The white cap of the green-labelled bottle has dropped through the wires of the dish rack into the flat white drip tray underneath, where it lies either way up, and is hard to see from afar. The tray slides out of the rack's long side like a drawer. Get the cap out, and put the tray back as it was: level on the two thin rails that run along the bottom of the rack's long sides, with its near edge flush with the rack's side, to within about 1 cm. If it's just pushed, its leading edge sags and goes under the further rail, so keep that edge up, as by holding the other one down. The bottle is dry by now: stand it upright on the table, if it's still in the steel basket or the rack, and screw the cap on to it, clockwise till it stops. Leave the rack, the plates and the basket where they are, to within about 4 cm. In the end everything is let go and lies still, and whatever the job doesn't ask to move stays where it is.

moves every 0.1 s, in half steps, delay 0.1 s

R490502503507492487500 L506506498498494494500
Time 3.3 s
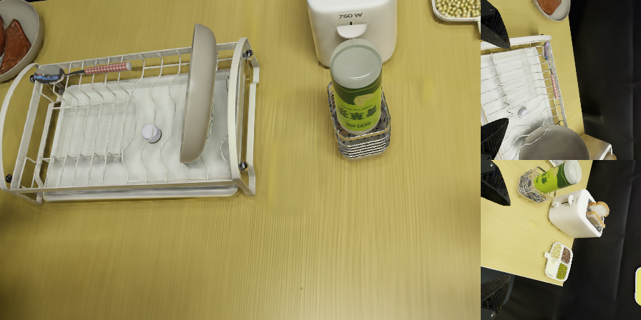C564 R560616298475557578595500531092e516612200 L371620314532558575593497462093e369610196

R480504505514482475500 L512514493497486488500
R476510502516480473500e486496443 L516516493497484484492
R478512501516482473500e499488432 L517516491495484482492
R476518498514480471500 L514516493495484484489
R474516500514478471500 L516514495497484484493
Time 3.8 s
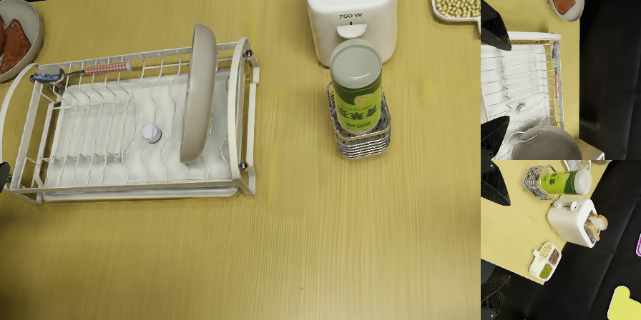C564 R555616300475551583585470544092e514610190 L374625312529558576596485475085e376611195

R476516502514480473500e514480445 L516516493497482484492
R476514502514480473500e528474438 L507518487493482486494
R474518498512478471500 L501520486493482486492
R474518500514480471500 L503518490495482486494
R476516504514482471500e531474458 L499524486493482486492
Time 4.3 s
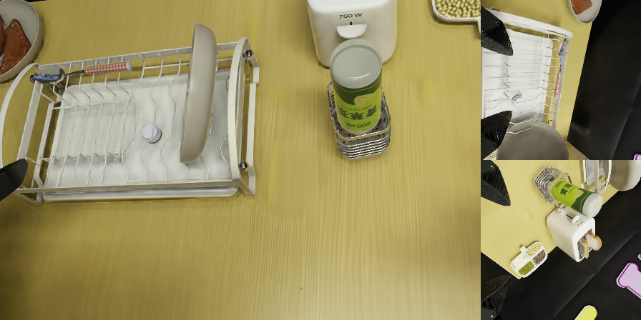C564 R549618302472545585564442551092e517606179 L379628311526556579595470490074e377609190

R478516503514482471500e543468455 L505522488493484486494
R474518500514480469500 L507522489493484486492
R476520500516482471500 L509524489495484484494
R476516504516484471500e523482482 L511524487495484484492e489478461
R478516503516486469500e527480482 L513526485493484484495
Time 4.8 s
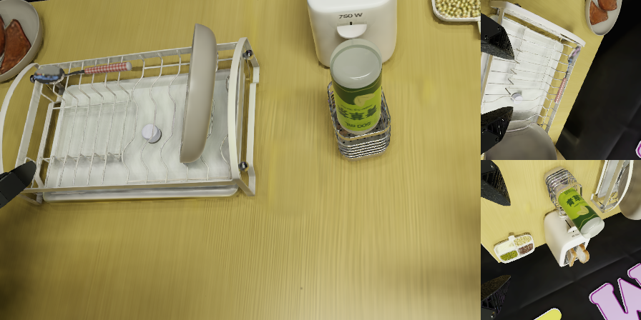C564 R543619304471538588537420547092e523602174 L381632309522556580591458505064e376605182

R474516502516484469500 L515526487493486484492
R476516502516484469500 L517522489493484484494e494482472
R478512503518484469500 L517524487493484484492e492480470
R478510505518486469500e514494499 L519524487493486484495
R480510507518486469500e512494499 L517524487493486484492
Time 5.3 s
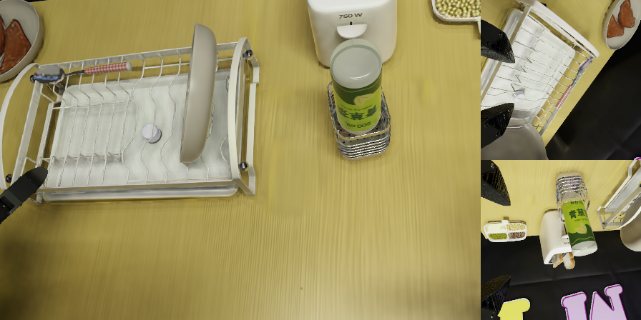C564 R537622305470532590506407536092e525601173 L384637307518557580583447520054e376601175

R472512504518484469500 L517520489495484484494e496482476
R476512506518488469500 L517522487495484484492e492480474
R478510505520490469500 L521526485493486484494
R478506505520488469500e496498494 L519524487493486484492
R478508507520490467500e501492488 L517520489495484482494e497488484
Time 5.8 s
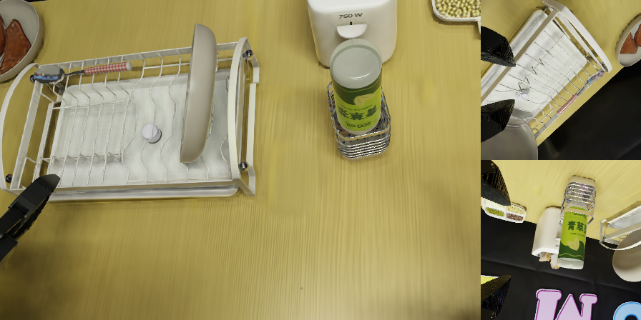C564 R531625306468526591474405518092e524601173 L387641305514558580571438533044e377598170

R474512504520490467500 L517522489495484484492e493486484
R468512502520488469500 L521524487493486484494
R472512504518490469500 L521522487493486484492
R472512506520490467500e505488484 L517520489495484484494e499492490
R470512504520490469500e511484481 L519522489495484484492e493492490
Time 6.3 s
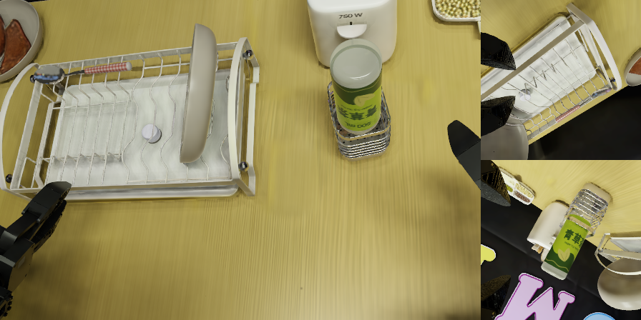C564 R527627308467518593445416497092e523600171 L390645304510560580556430545034e378596168

R464518500518488469500 L521524487493486484494
R466518502518490469500 L521524489493486482492
R468516502518492467500 L517522491495484482495e500496496
R468518502520492469500e502494494 L519526489495484484493e494498498
R468518502520492469500e506496498 L523528488493486484495
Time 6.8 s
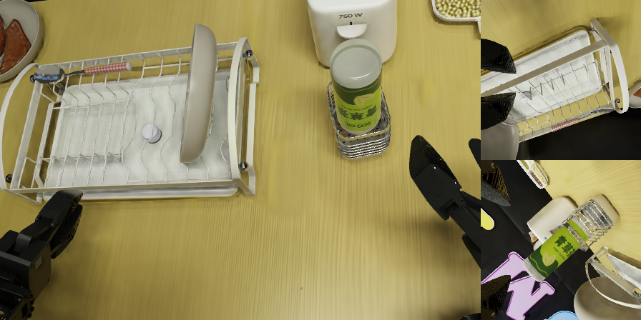C564 R520629310465511593424439479092e522599169 L393650302507562579539426555025e379595167

R470524500516494469500 L523528490493486484495
R472520502516496473500 L518524495495486486500e498504504
R480516503513496481500 L516518497497492490500e484504505
R482514503511498485500e511500507 L516518497497494492500
R486510503511498483500e516498505 L514516497497492492500
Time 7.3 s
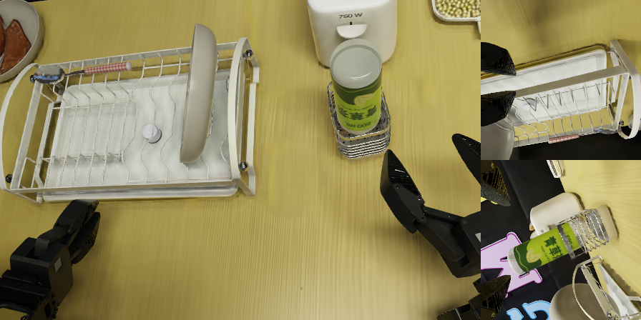C564 R515632311465506593413461470092e522600169 L397656300505564577526425561020e378595167

R482516499509496481500 L514516497497490490500e485506509
R486512501507498485500 L512512499497492492500e469508512
R488508503507498487500 L516514499498498494500
R488508503507498489500e509502509 L514512499498496494500
R490508503507498489500e513500509 L508512499500494494500
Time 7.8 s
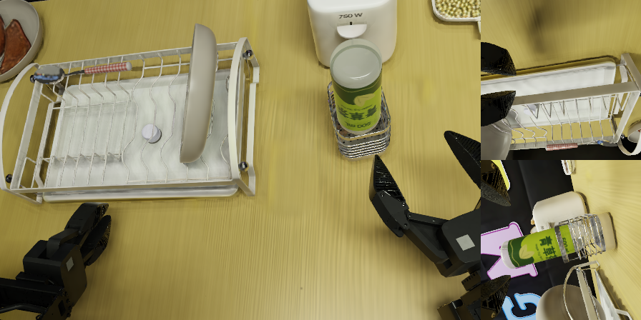C564 R512634311464504593409476465092e523600171 L399659300505565575517425564020e376597169

R490510501505498490500 L508510499500494494500e469506514
R492508501505498490500 L508510499498496494500e453508519
R492508503505500492500 L512508499498500496500
R494506502504500494500 L510506499
R494506500504500494500e509500507 L506508500500496498500e473506516
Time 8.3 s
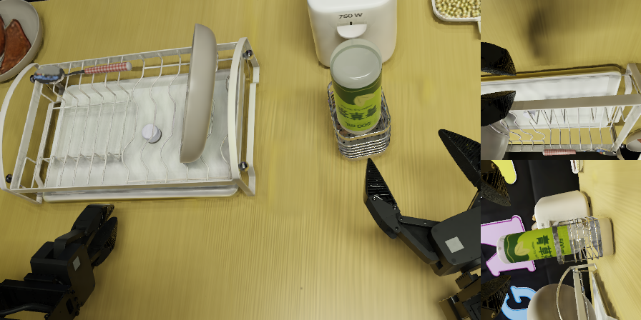C564 R510636311463503593408485463092e524601173 L401661299504566575512425565020e372598172

R494504502505498492500e513500507 L506506500500496496500e465508520
R490508501503498492500 L512506499500500496500
R492506503505498492500 L508506499500498496500
R494506500505498492500 L506508500498496496500e479508519
R494506500504500494500 L506508500498494496500e474508524
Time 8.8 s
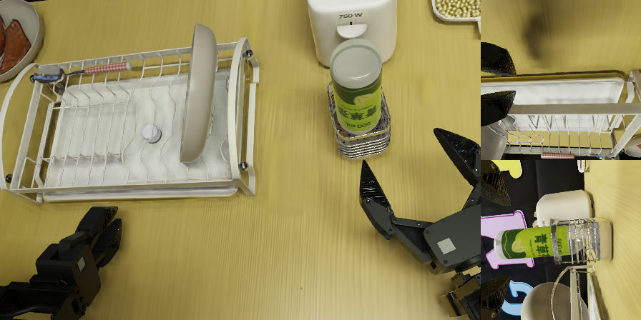C564 R509637312462501592408494462092e524602174 L401663299503567575506425566020e369599174

R492506501504500494500 L510508501500498496500
R492506503505500492500e509502509 L512508499
R496504502504500494500e515500509 L504506500500498498500
R496504500 Le485504513
Le483504513
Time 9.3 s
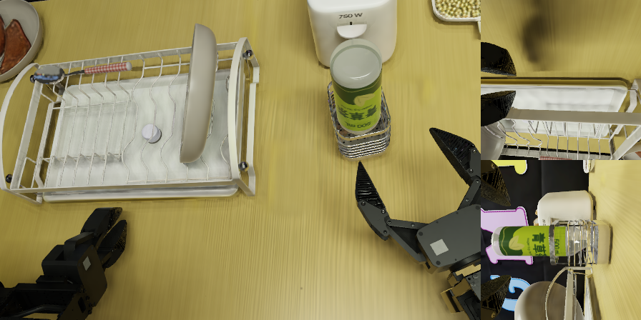C564 R508638312462500592408500462092e525602175 L403665299503567574502426567020e366600177

L504500502
hold
hold
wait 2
R495500510 L500504506
R490500523 L503508510
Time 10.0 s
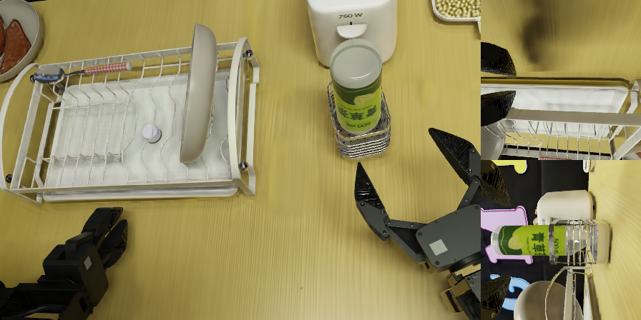C564 R508638312462500592408500462092e525602176 L403665299503567574503426567020e364601179

R488498529 L503510514
R488498529 L503510514e488510525
R488498527e510506523 L503508514e482510527
R488498527e512504523 L505508514
R488498527 L505510512
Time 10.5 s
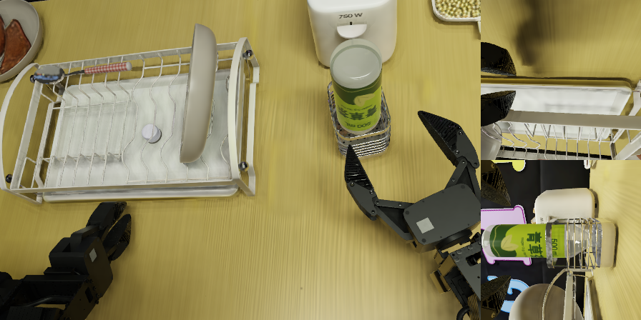C564 R505638319462500592408500462092e525604181 L404667303503567574503425567020e363603183

R488498527 L503510512
R488498527 L503510512
R490500523 L503508512e491508521
R491500521 L501508510e487506521
R491500519e509502519 L503506508
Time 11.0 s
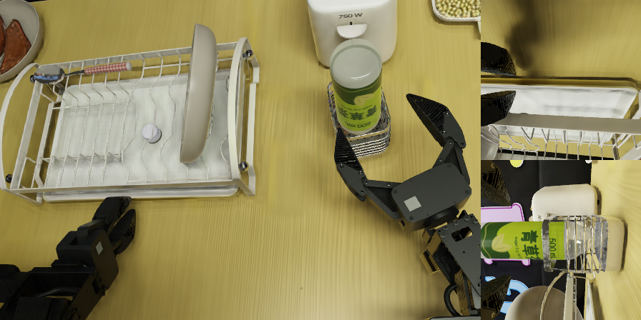C564 R503637325462500592408500462092e526606186 L404670305503567574503425567020e363604186

R491500519e511502519 L502506506
R491500517 L500506506
R493500515 L500504506
R493500515 L502504506
R495500510 L502504506e491504515
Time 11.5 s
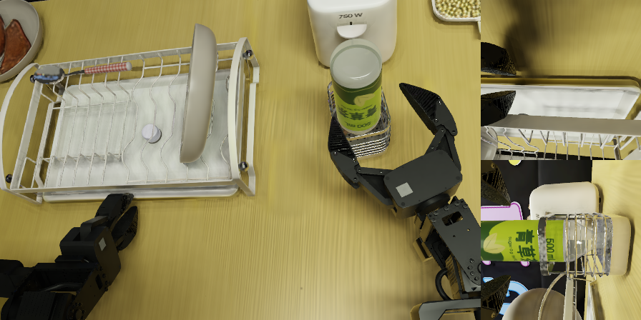C564 R501637329462500592408500462092e527606189 L404671307503567574503425567020e362605189

R495500510 L502504504e489502515
R495502510 L500502504
R495502508e511498513 L500504504
R495500508e513498511 L500504504
R495500508 L500504502
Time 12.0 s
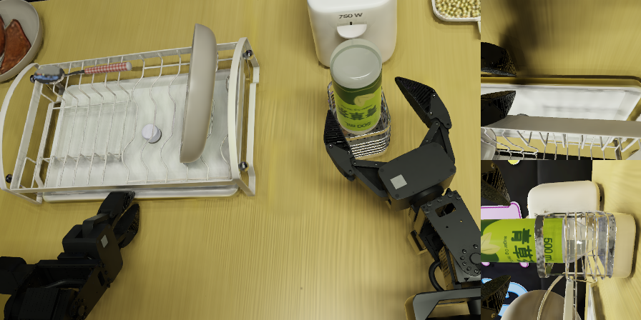C564 R500637331462500592408500462092e527607191 L404672308503567574503425567020e361606191

R495500508 L500502502
R497502508 L502502504
R497502508 L500502504
R497500508 L500504504
R497500508 L500504504
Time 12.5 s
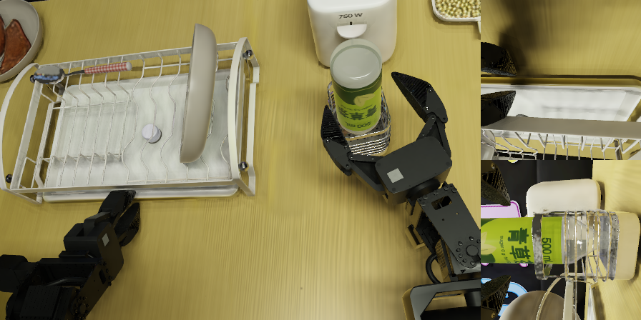C564 R499637333462500592408500462092e528607193 L404673309503567574503426567020e361606192

R495500508 L502502504
R495502508e507498512 L502502504e493502513
R496502506e511498509 Le491502513
R498500502500498500460 L500498502500500500480
R498500500500498500460 L500498502500500500480
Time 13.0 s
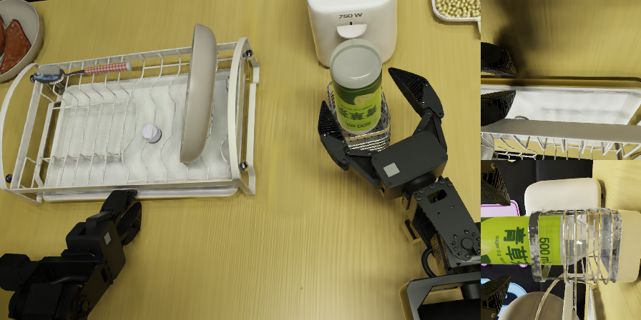C564 R498637335461500592408500461089e529607195 L404673309503567574503426567014e360606193

R500500500500500500460 L500498500500500500487
R500500500500500502460 L500502500500500500492
R500500500500500502460 L500502500500500500492
R498500500500500500460 L500500500498500500492
R498500500500500500460
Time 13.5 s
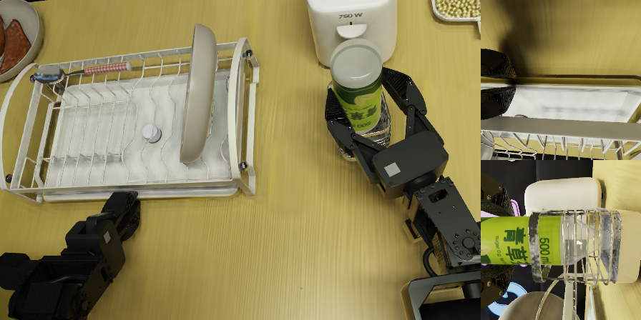C564 R498637335461500592408500461061e529607195 L404673309503567574503426567009e360606193

hold
hold
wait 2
R500488500 L499500486
R500478500 L498498474
R504476500 L500498474
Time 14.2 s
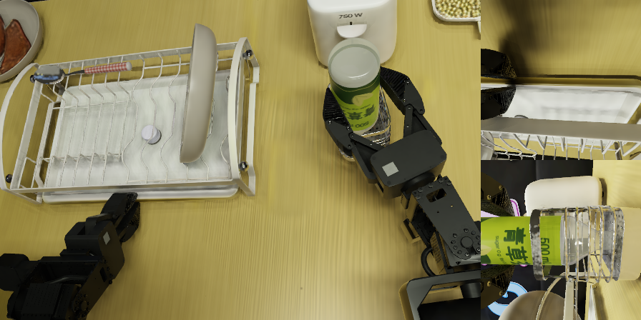C564 R498635335461500592408500461061e529607195 L404673307503567574503426567009e360606192

R504480500 L500498476
R504482500 L500498474
R504478500 L498498470
R504480500 L498498468
R504484500 L498498474
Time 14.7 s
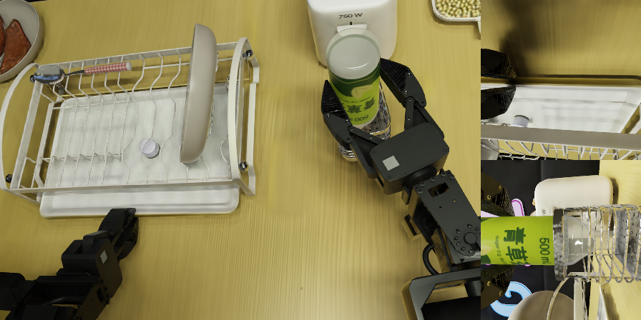C564 R498631335461500592408500461061e531605193 L404673300503568574503426567009e359603187

R504484500 L500498474
R504482500 L500498472
R504478500 L500498470
R504478500 L498498470
R504482502 L498498474
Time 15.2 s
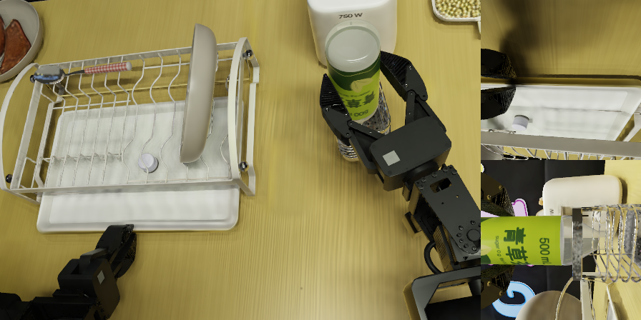C564 R498627335461500592408500461061e533604192 L404673294503567574503426567009e357600183

R504482502 L498500474
R504482500 L500500472
R504478500 L500498470e504482470
R504480500 L500498468e504482470
R504482500 L498500474
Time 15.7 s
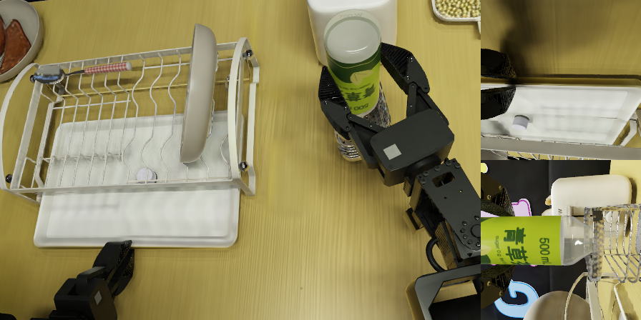C564 R498622335461500592408500461061e535603191 L403673287503567574503426567009e357597178

R504482500 L498498474
R502482500e518490501 L498498472
R502480502e518490501 L498498470
R500484500 L498498474
R500484500 L498498476
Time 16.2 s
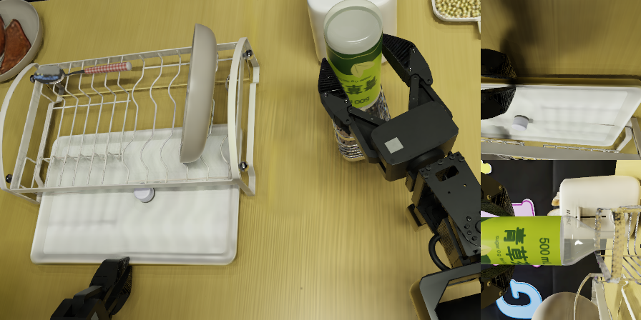C564 R498618335461500592408500461061e538602191 L403673280503568574503426567009e356593173

R504488500 L499498484
R504488500 L499498486
R504488500 L499498484
R502486500 L501500484
R502486500 L501500486
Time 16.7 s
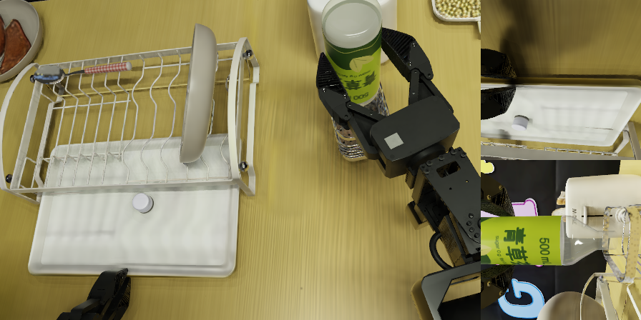C564 R498615335461500592408500461061e539601191 L403673276503567574503426567009e356591171

R504488500 L499498486
R504490502 L499500486
R504492502 L499500488e505490486
R502490500 L499498490e507490487
R502490500 L499498492
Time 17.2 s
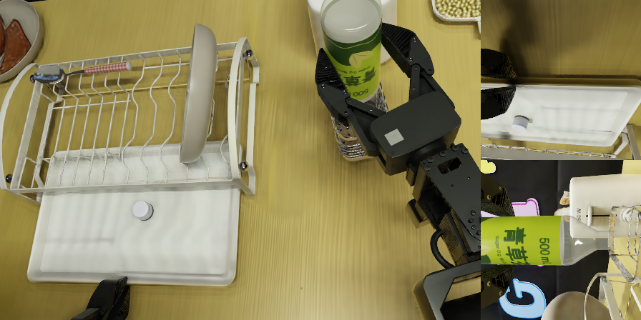C564 R498613335461500592408500461061e540600190 L403673273503567574503426567009e356589169

R502492500 L499500492
R504492502 L499500492
R504492502 L499500492
R504492500 L499500492
R502492500 L501502492
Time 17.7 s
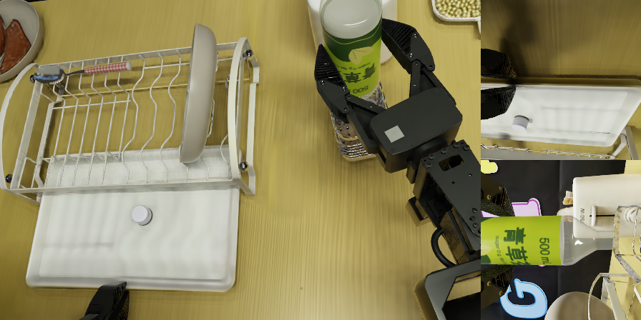C564 R498611335461500592408500461061e540600190 L402673271503567574503426567009e356588168

R502492500 L501502490
R504492500 L499502490
R504492500 L499502488
R504494502 L499502492
R502496502 L500502494500500500514
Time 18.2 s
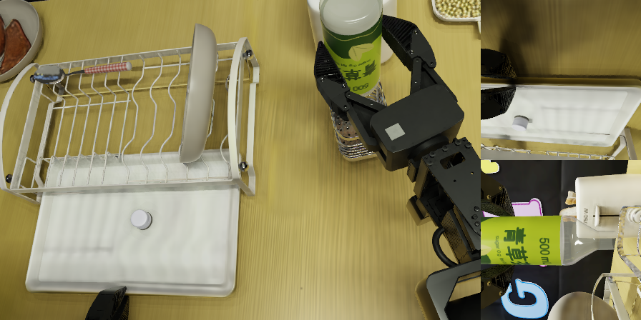C564 R498610335461500592408500461061e541599190 L402673270503567574503426567009e356587167

R502496502 L500502496500500500512
R502496500 L500500498500500500510
hold
hold
hold
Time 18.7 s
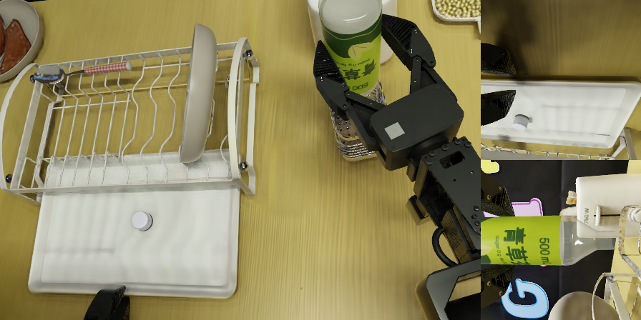C564 R498609335461500592408500461061e541599190 L402674269503567574503426567019e356586166

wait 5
R498500494495500510490 L499492492
R495500488492500523490 L499484482
R495498486492498523490 L501480480
R493500482488498527490 L501480482500502500500
R493498480486500533490 L501476482500504502500
R493498484491500521490 L499484488
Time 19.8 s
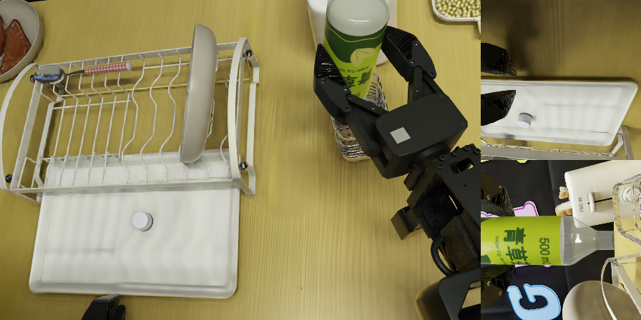C564 R497609331461500592411475462061e540599187 L402669265503567574504426567019e354583165

R495500484491498521490 L504486496496508502500
R495498482486498531490 L502484504494514506500
R493498478484500537490 L503478514495520508500
R490496477484500535490 L503480516493520509500
R490502477484500535490 L503476522495522508500
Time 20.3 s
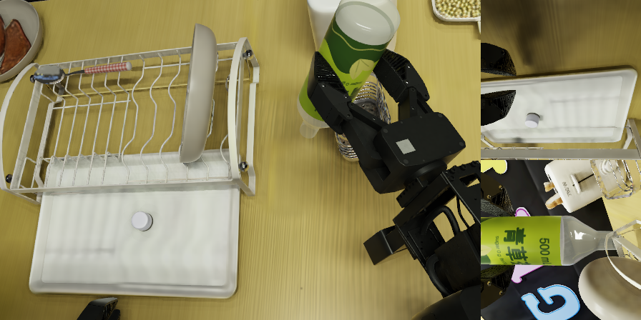C564 R495609327460500591422448466061e538599182 L403666264508573568517432571019e347581167

R490500477484500535490 L505478522495522508500
R488504475484500537490e495494480 L503478522495520510500e470498526
R488504475484498535490e497492480 L503478522495520508500e474500526
R484512475484498533490 L501478522497520508500
R486508477486500533490 L499480522497520508500
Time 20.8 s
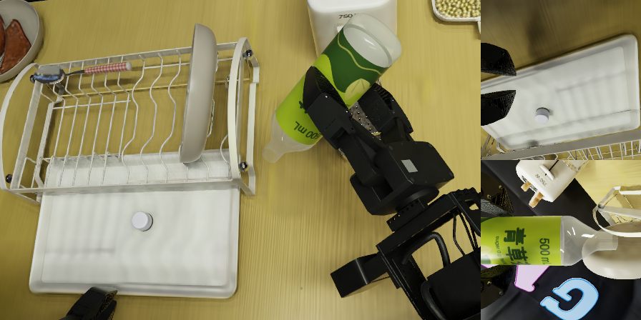C564 R492610321459500591443422474061e536597177 L404662267514578560535439571019e340580174

R489508483490500523490 L503484518498514506500
R491508483489500521490 L503484518498512504500
R489508481488500525490 L503484514494514506500
R487508481490500523490 L501484516496512506500
R487508481490500523490 L503484518498514506500
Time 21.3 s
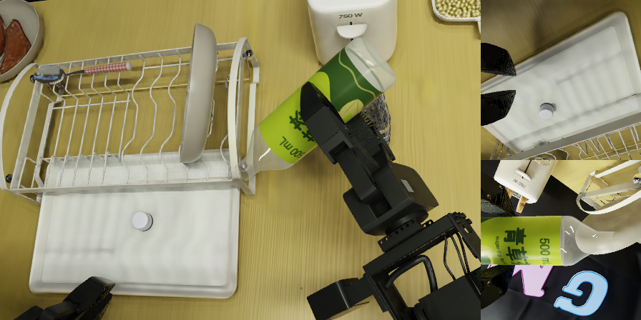C564 R489611316458500591461409483061e533597173 L404659270516582555547445569019e333580181

R485510479488498527490 L505488516496516506500
R487510481490498523490 L503486518498514504500
R489512483490500523490 L503486518496514504500
R487512479488500525490 L503488518494516506500
R485512481490500523490 L501488522498512506500
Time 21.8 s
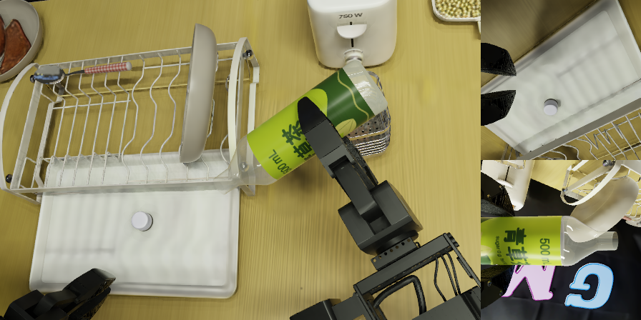C564 R486613311458500591482402492061e530596169 L405658272519586547558452565019e329581189

R485514481490500523490 L501490520498512506500
R483516481488500525490 L505494518496514506500
R485516481490500523490 L503490522498514506500
R485518483490498523490 L503494522496514504507
R483518481488498525490 L503496520496514506507
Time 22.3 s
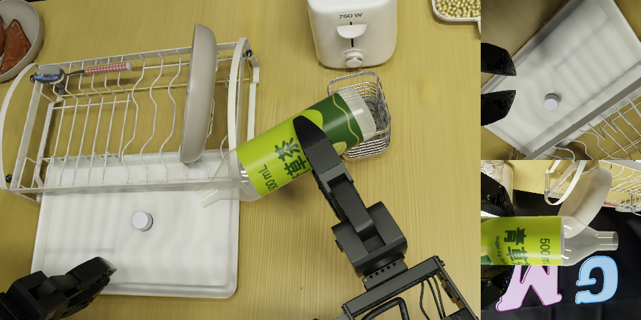C564 R482617307457500590502400501061e527596166 L406657274520589541568458560021e327582197

R483518483488500525490 L500496524498514506505e498510528
R483520483488500523490 L503498520496514506505
R483522483488500523490 L499498522496512506500
R483522481490500525490 L502498524496512506500
R487516489493500515490 L499498516498508504500
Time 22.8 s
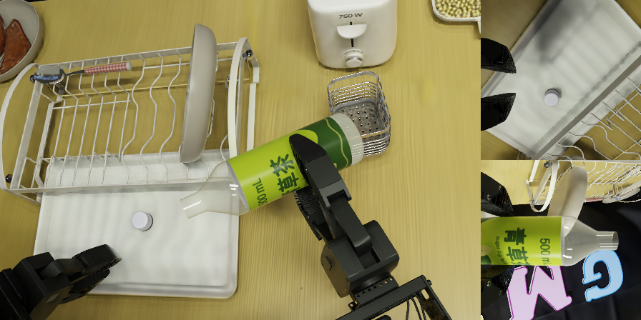C564 R479621303457500590523403511061e525595164 L406657278519592534577464553028e326584204

R487516489493500515490 L501498516500508502500
R485516487491500521490 L503502514496512504500
R481522483488498523490 L501500518496514506500
R489516489491498515490 L503498516498508504500
R487516489493500515490 L501500514498508504506
